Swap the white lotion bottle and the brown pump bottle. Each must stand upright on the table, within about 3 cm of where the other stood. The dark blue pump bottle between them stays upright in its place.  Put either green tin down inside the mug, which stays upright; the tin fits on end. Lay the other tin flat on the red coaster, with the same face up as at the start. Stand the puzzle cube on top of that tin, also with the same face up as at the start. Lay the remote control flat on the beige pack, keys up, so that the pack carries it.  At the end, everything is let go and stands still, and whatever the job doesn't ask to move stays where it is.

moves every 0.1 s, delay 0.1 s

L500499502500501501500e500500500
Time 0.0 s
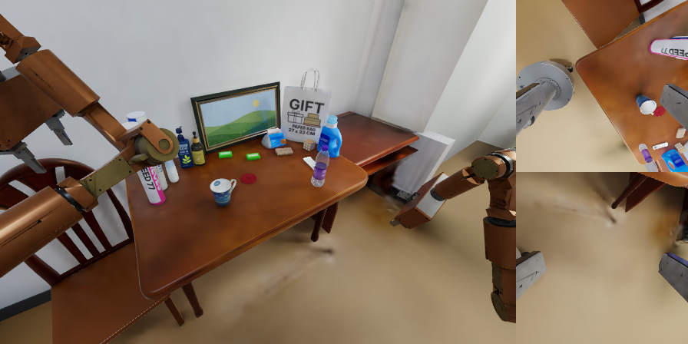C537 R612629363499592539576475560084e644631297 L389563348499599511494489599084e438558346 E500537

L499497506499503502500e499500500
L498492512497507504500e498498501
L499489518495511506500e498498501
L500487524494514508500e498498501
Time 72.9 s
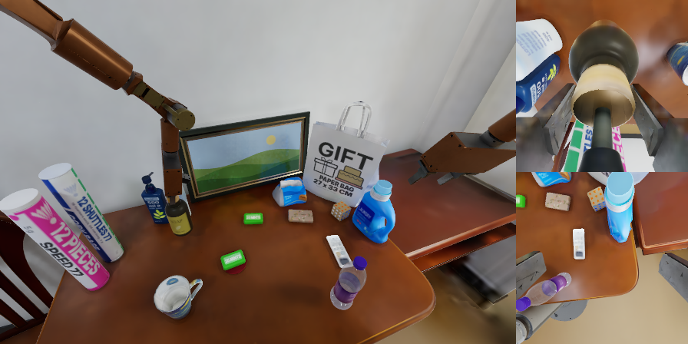C537 R610593350485594531599513511084e673485275 L429619367480598492536500407035e414485325 E500537

hold
hold
hold
L490504503e496502502
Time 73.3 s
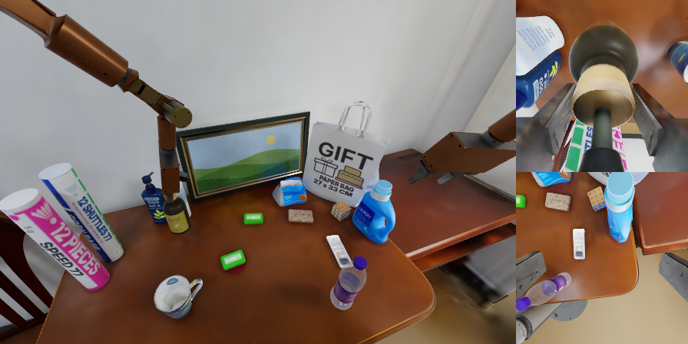C537 R610593350485594531599513511084e673485275 L428619367480598492537500407035e413485325 E500537

L466516510499500498490e489508508
L437528516e482514514
L414534516e477519517
L408533509e478520516
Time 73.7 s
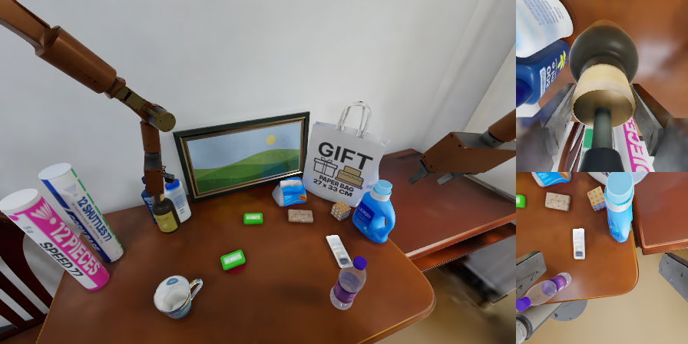C537 R610593350485594531599513511084e673485275 L406628374482598493535499406035e407489329 E500537

L414527504501499501490e481517513
L442517499e487512508
L478507498e495505503
L497501500
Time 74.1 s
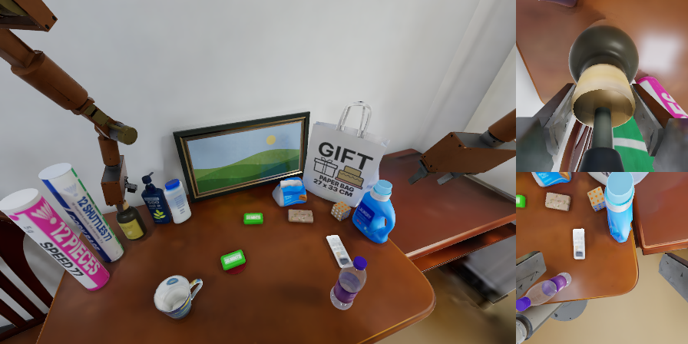C537 R609593350484594531599513511084e673485275 L380636374481598492537499407035e401494333 E500537

hold
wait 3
L500502501
L500505501
L500506500
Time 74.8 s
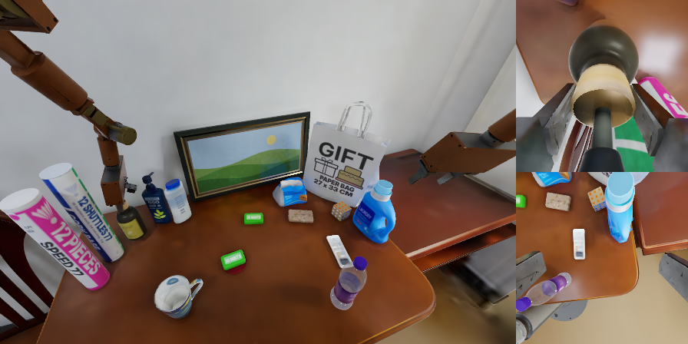C537 R610593350485594531599513511084e673485275 L380637375481598492537500407035e401495334 E500537

L500504499
L500504500
L500504500
L500504500
